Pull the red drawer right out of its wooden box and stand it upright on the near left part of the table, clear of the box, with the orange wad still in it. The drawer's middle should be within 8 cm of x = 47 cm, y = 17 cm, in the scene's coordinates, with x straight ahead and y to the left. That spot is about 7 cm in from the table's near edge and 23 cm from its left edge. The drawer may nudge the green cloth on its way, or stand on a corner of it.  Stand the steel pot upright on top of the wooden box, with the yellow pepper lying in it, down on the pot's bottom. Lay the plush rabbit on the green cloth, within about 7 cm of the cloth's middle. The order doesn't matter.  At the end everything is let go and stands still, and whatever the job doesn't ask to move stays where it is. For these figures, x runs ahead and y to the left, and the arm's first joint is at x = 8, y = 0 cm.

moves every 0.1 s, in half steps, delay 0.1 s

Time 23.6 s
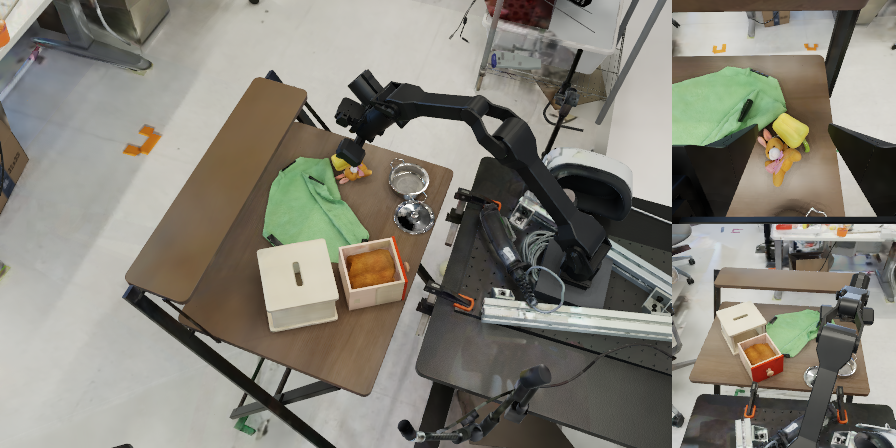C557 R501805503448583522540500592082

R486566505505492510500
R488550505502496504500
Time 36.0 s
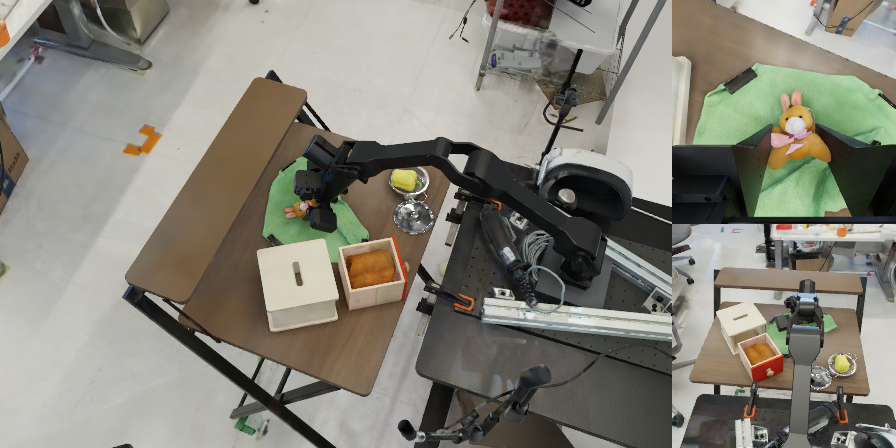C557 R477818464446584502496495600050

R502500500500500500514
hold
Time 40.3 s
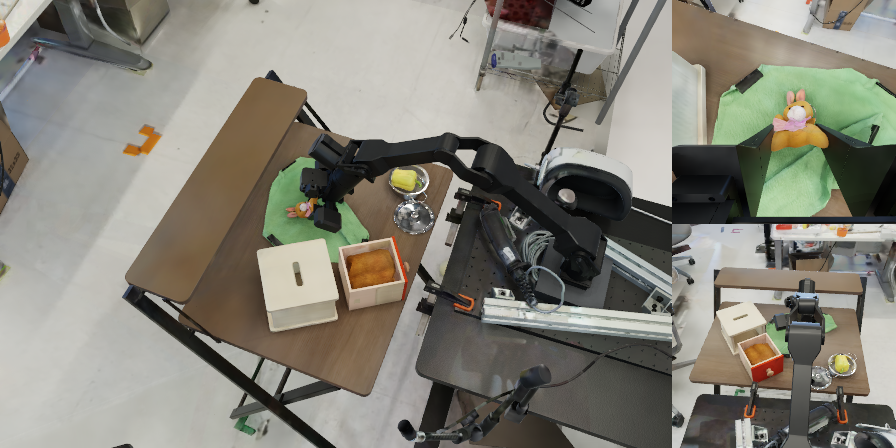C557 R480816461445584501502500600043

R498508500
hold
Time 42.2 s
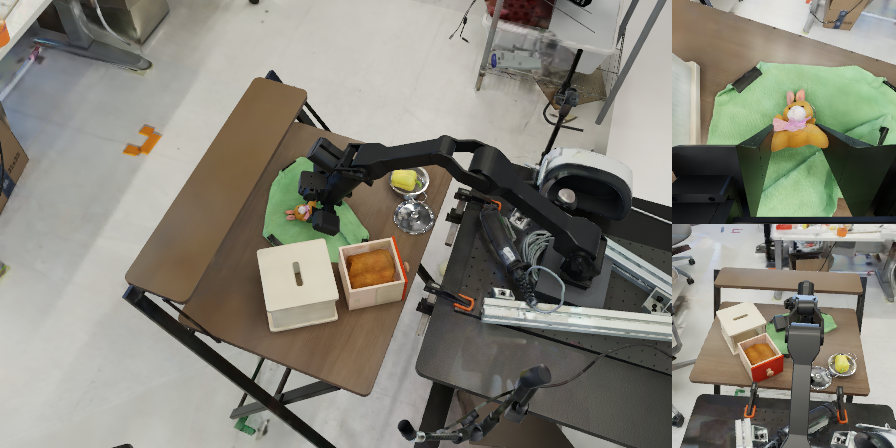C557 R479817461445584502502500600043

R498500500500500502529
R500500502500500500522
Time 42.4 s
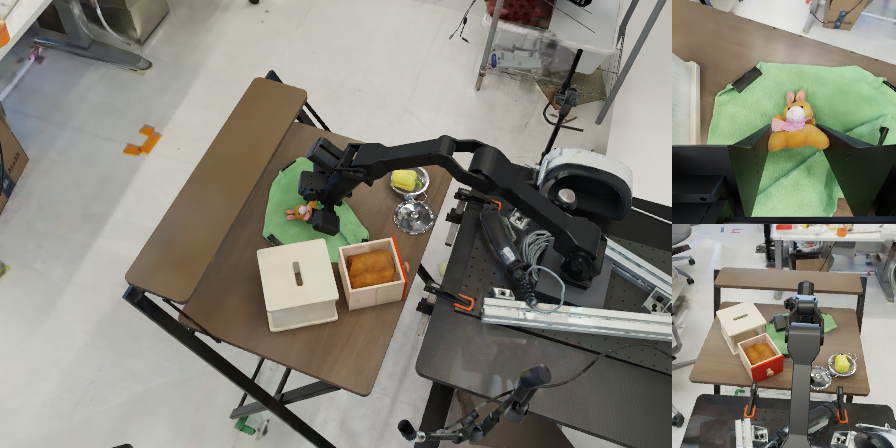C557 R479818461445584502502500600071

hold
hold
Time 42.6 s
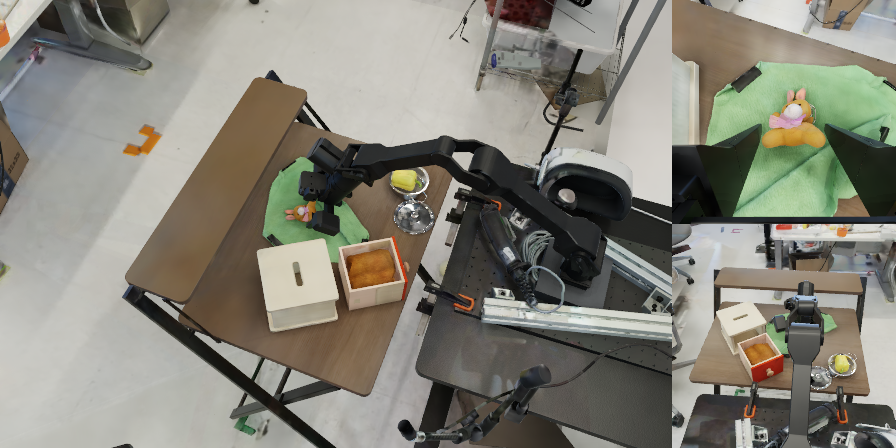C557 R479818461445584502502500600073

hold
hold
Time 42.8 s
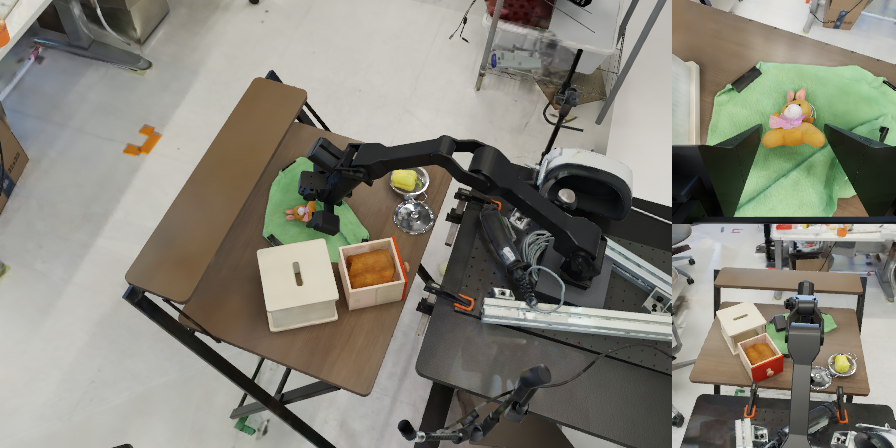C557 R479817461445584502502500600072

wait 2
R506476500
R512454499
R540432506504508502500
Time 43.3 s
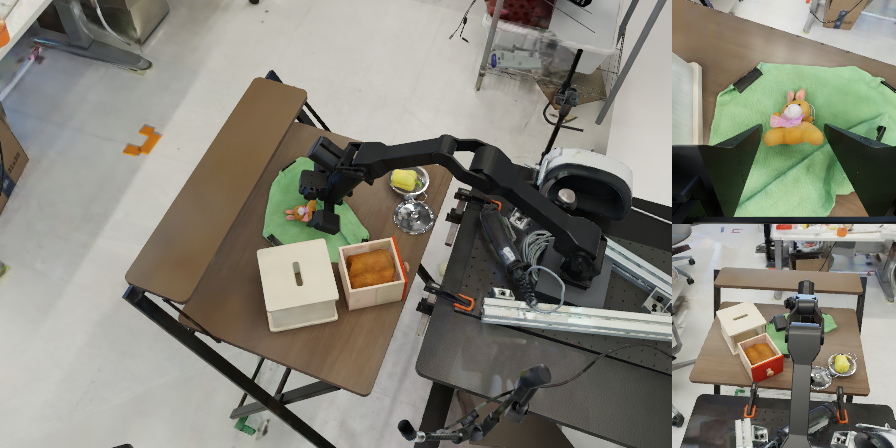C557 R480815461445584502502500600072

R569422510508516503500
R603452520514526505500
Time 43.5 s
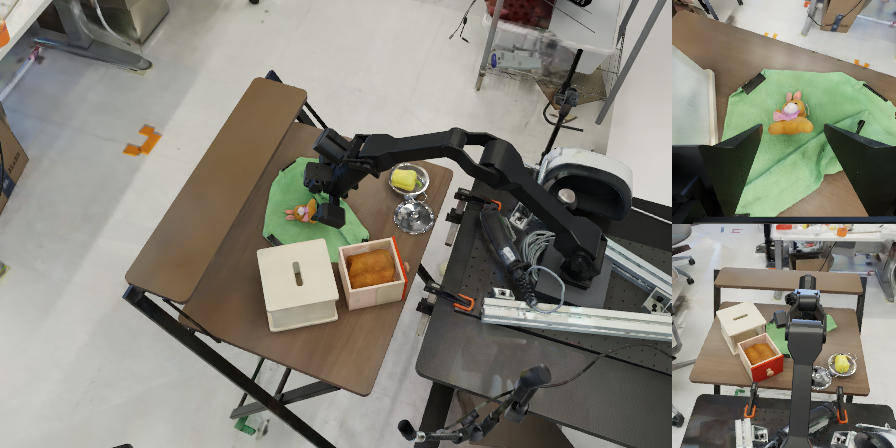C557 R484807462445583504505498600072

R622480529516534507500
R634508532518538505500
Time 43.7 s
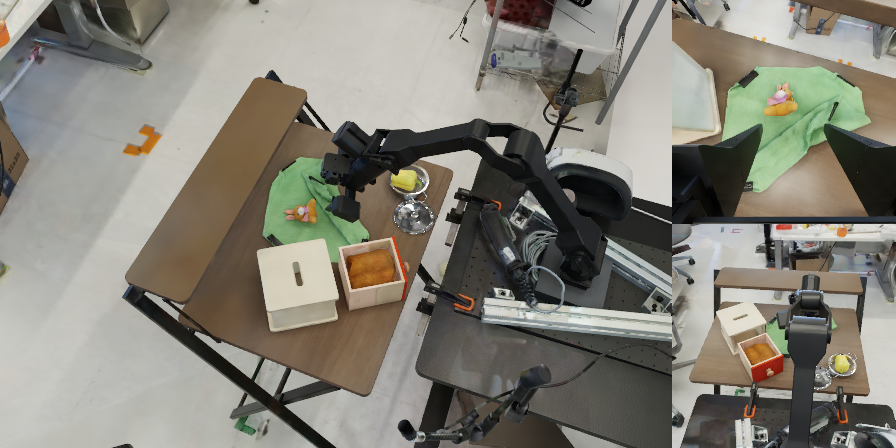C557 R495802464444581514515493599072

R634512534520540505500
R632516532518538505500
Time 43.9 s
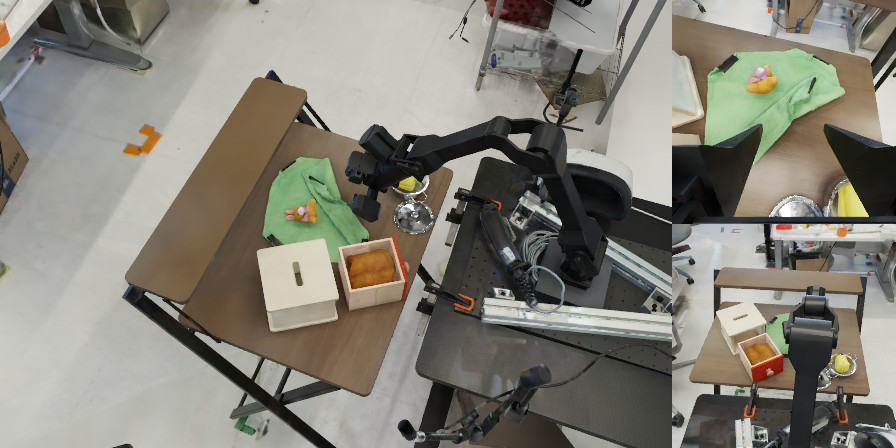C557 R508803467445579527528487595072

R632516530518534507500
R610512525514526505500
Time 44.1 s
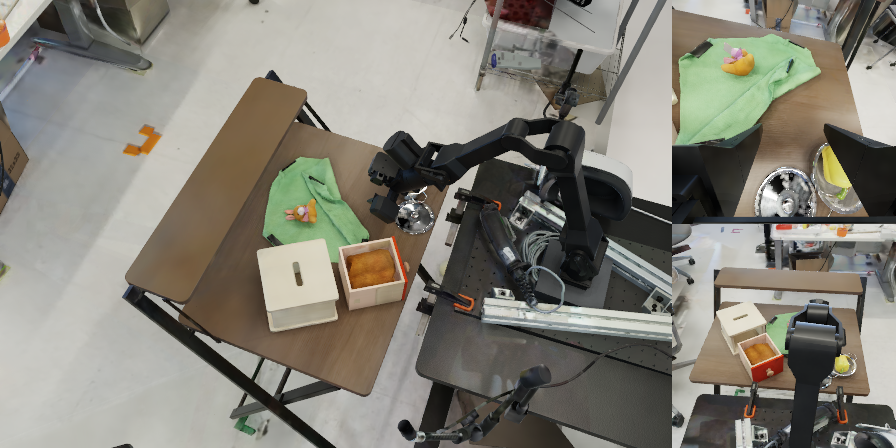C557 R522804470448576539540482590072

R587510519508518503500
R543502511504508502500
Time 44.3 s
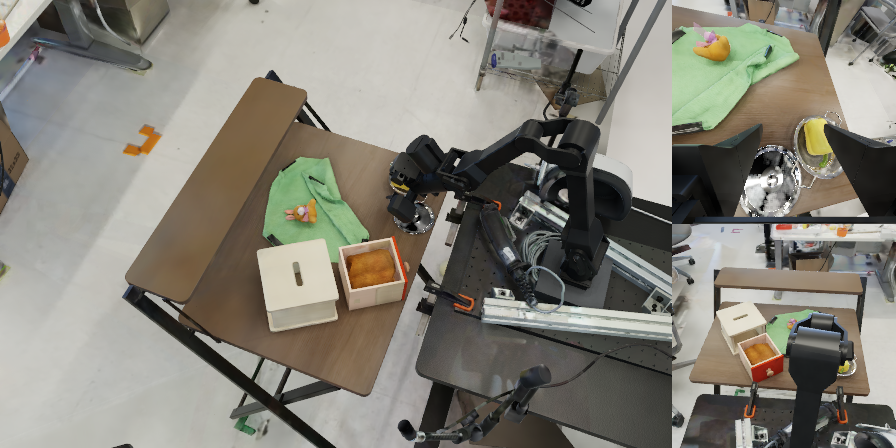C557 R532806473450573547548478585072

R514502503
hold
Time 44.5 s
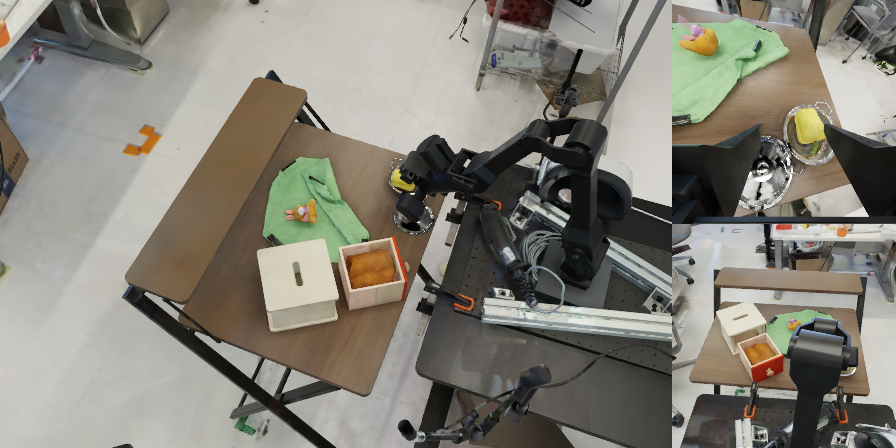C557 R536806474451572549551478583072

hold
hold
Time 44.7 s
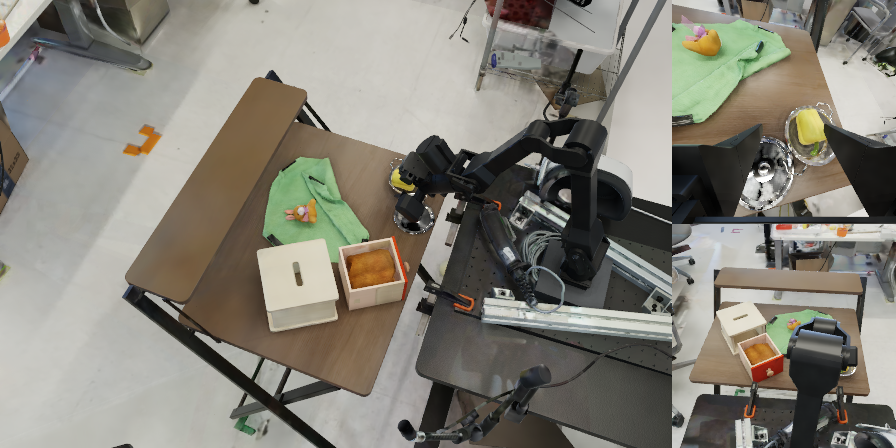C557 R536806474451572549550478584072

hold
R500502500500500500460
R500504500500500500460
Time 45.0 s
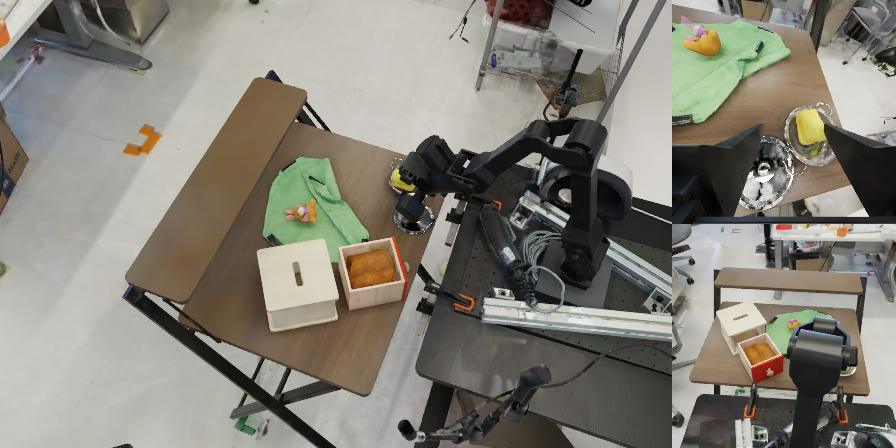C557 R536806474451572549550478584064

R498506502500500500460
R498510504500500500481
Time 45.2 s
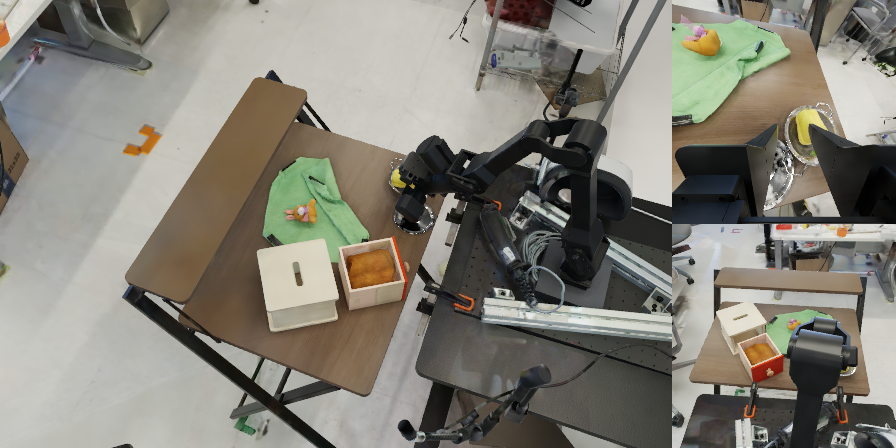C557 R536806474451572549550478583025

R498512506
R496512506
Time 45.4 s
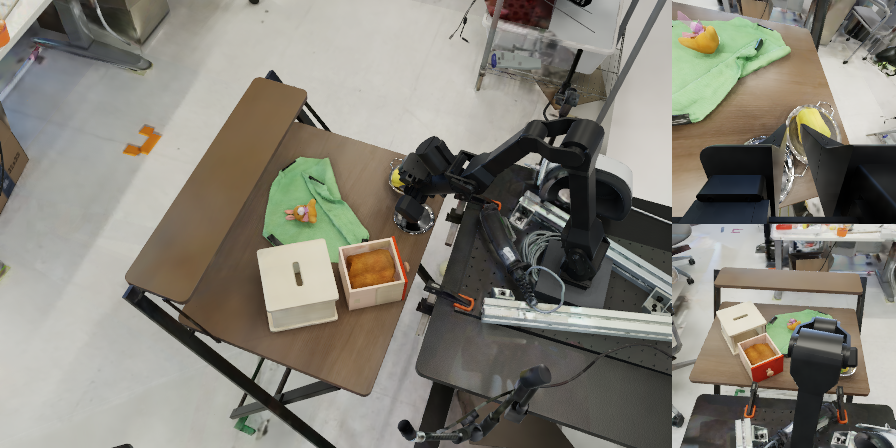C557 R536807475451572549550478583018

R493528510
R489544515
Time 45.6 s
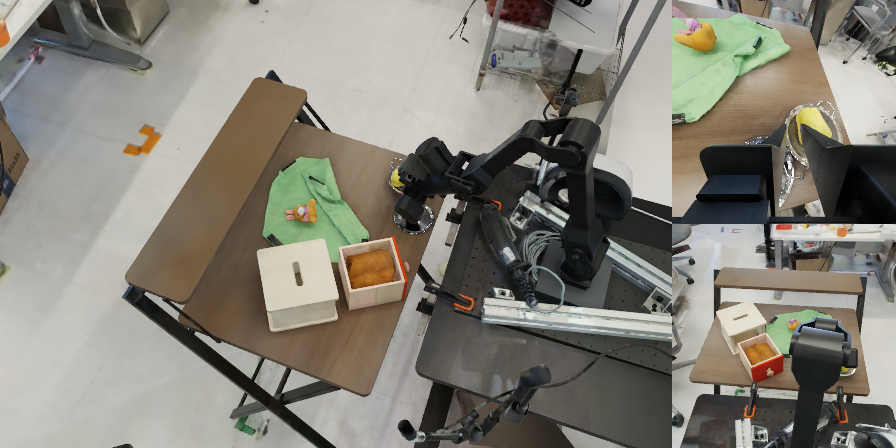C557 R536809475451572549550478583016

R489546513
R491538511500502500500
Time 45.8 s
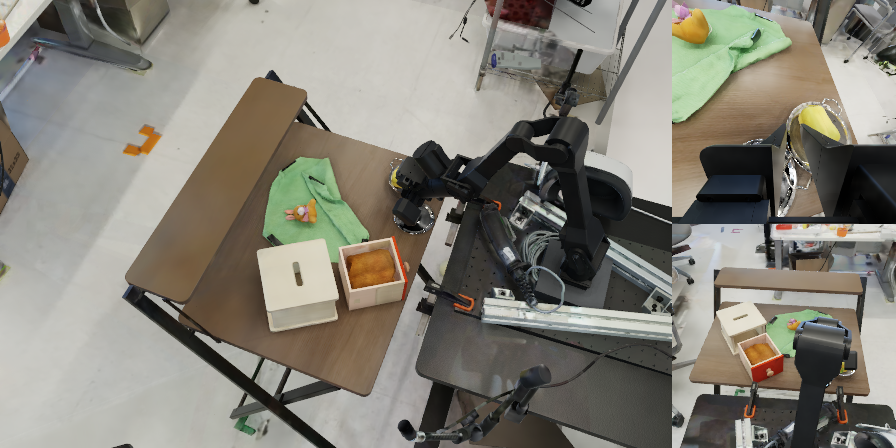C557 R535814476451572549550478583016

R493528508
R494522506
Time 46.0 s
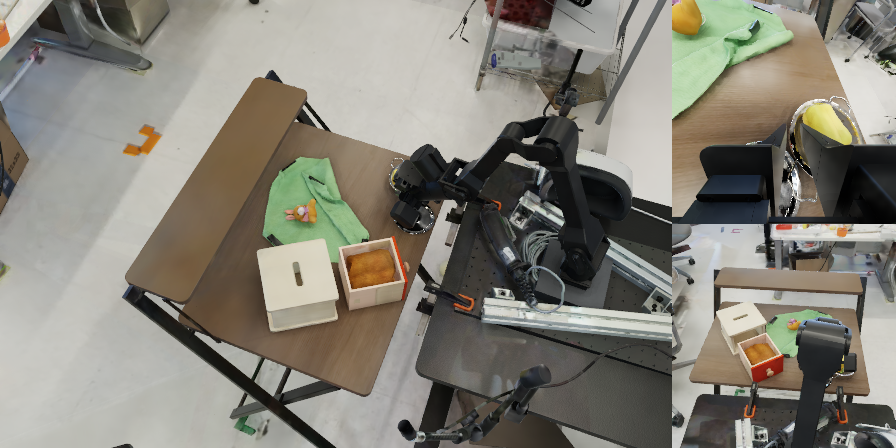C557 R534817477451572549550478583016

R496512504
R498504502
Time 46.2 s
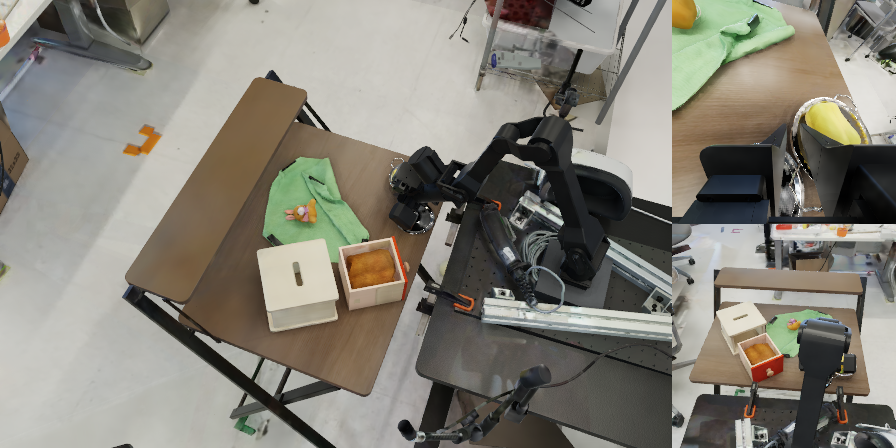C557 R533819477451572549551478583016

hold
hold
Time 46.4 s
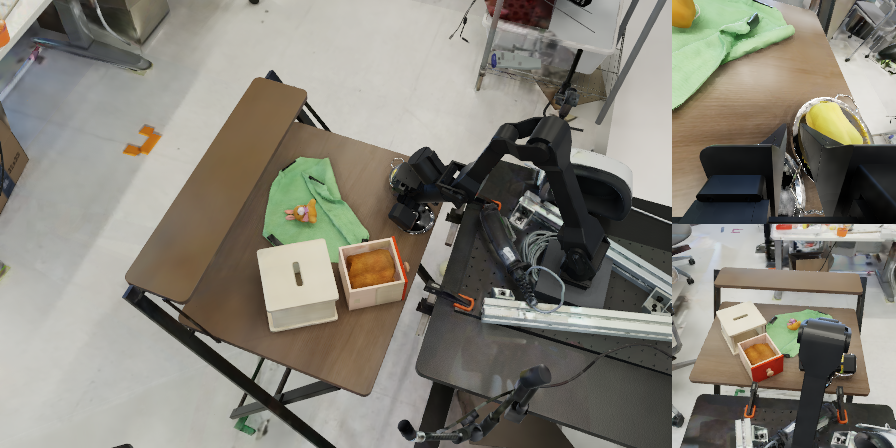C557 R533820477451572549551478583016

R498500500500500500495
R500500500500500500495
R498500500500500500493
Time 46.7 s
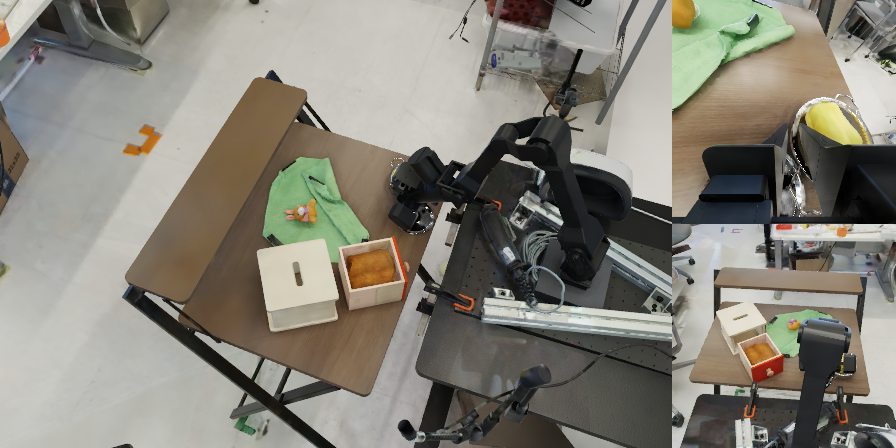C557 R533819478451572549551477583012

R500502500500500500495
R500500500500500500495
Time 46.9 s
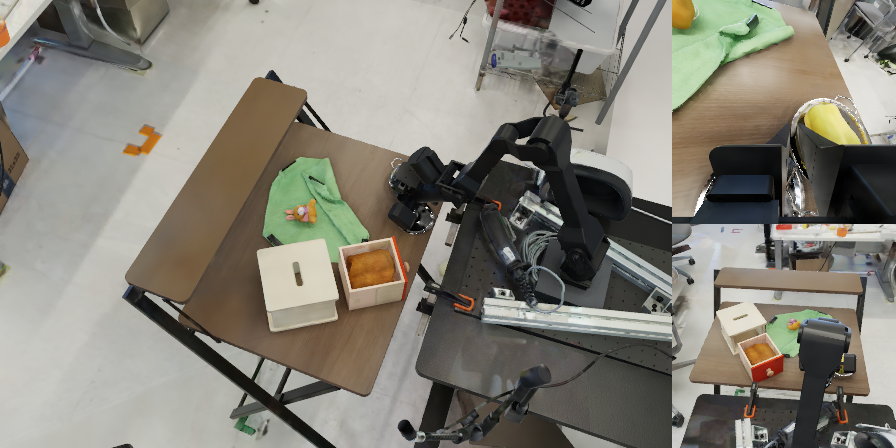C557 R533819478451572549551477583008

R502502498500500500495
R500500500500500500495
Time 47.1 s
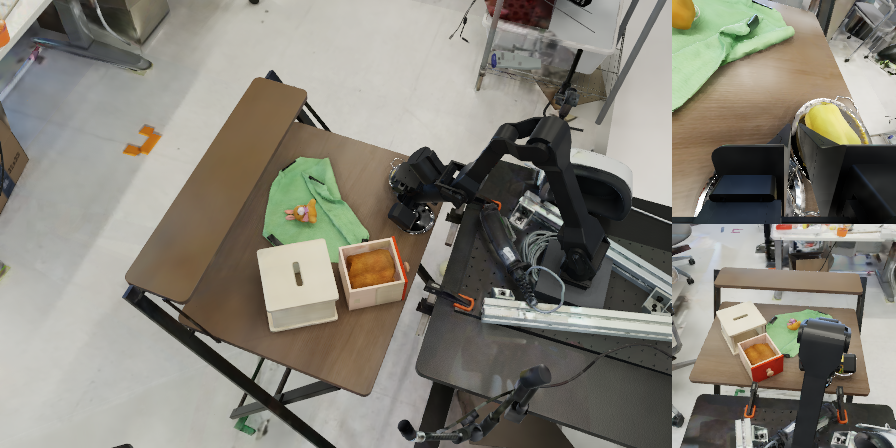C557 R533819478451572549551477583007

R502502500498500500495
R500478500500500500505
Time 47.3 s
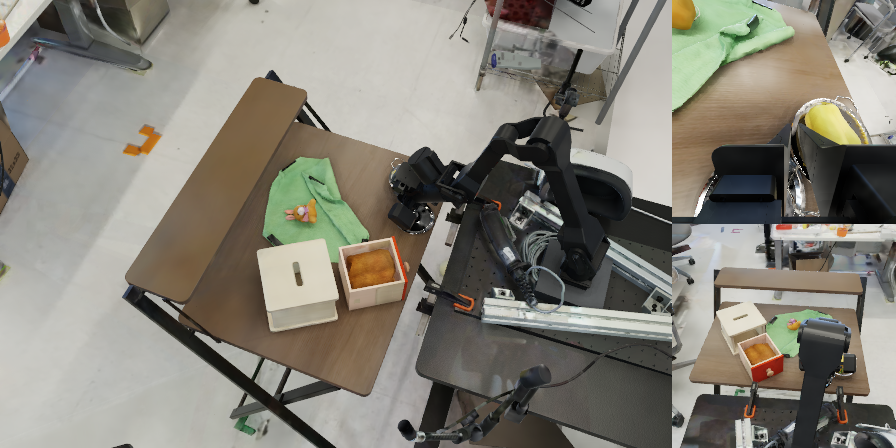C557 R533819478451572549551477583007

R502456500
R494420494500496500500
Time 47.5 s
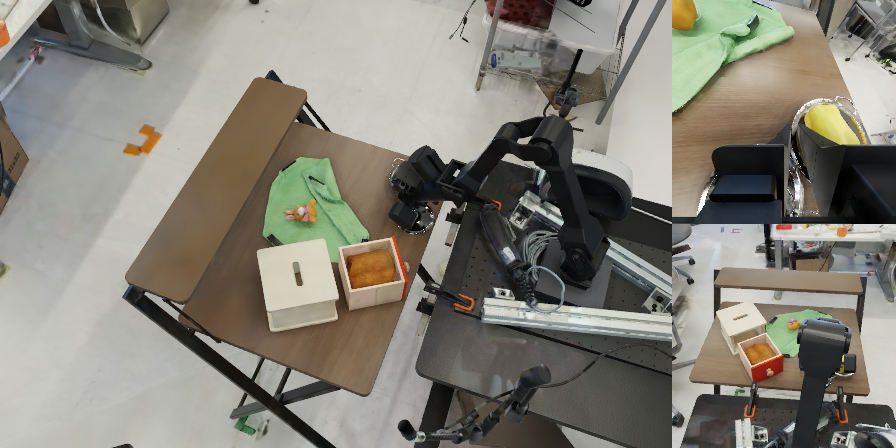C557 R533817477451573549551478583007

R487396489500492502500
R474390470500490502500
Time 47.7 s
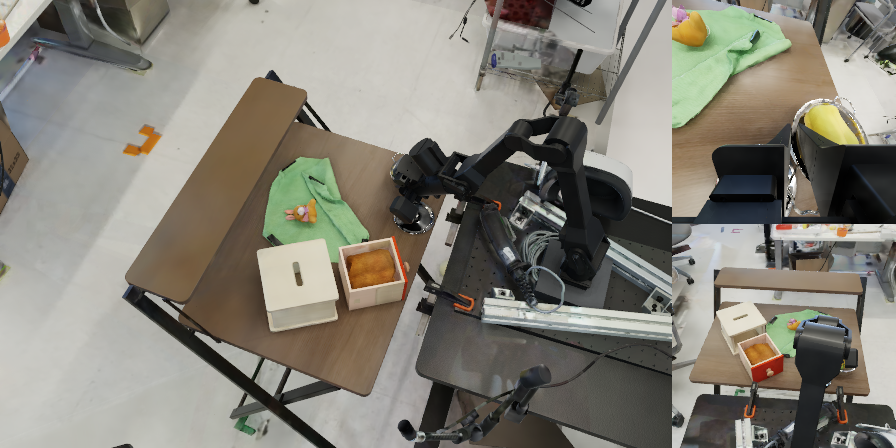C557 R533809477451573548550478584007

R463396452502488502500
R446418431502488502500
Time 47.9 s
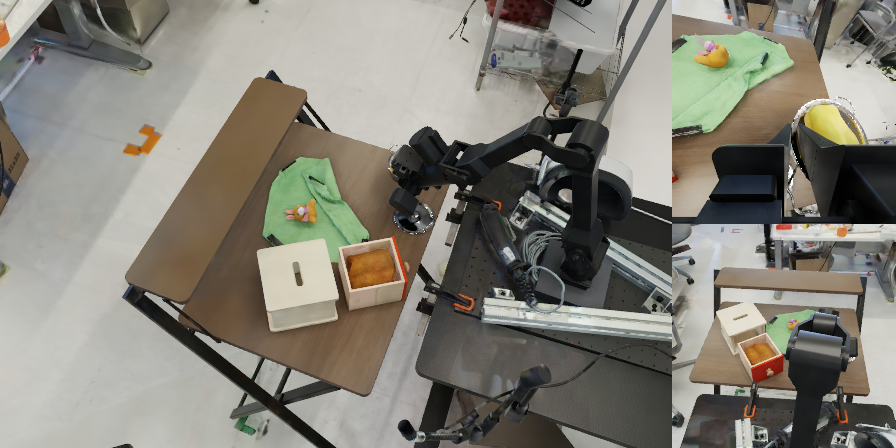C557 R530799473449573546546478586007

R437436422500488502500
R432458410500488502500
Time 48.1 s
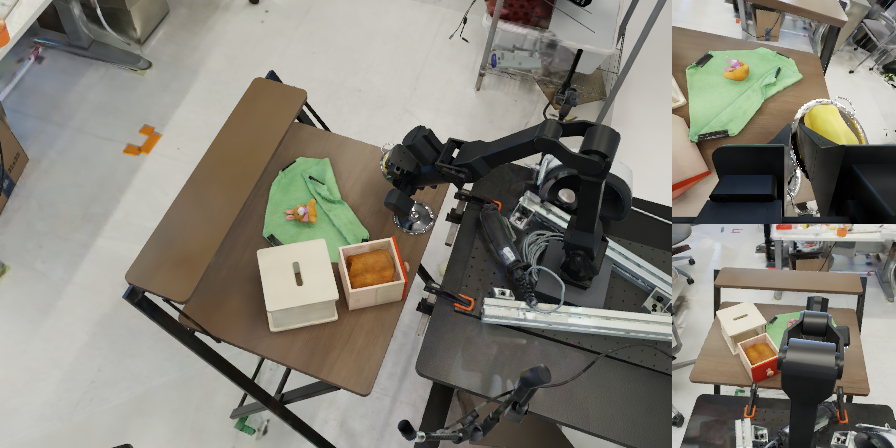C557 R525792466447572544542478588007

R430468406500486502500
R430474406500486502500
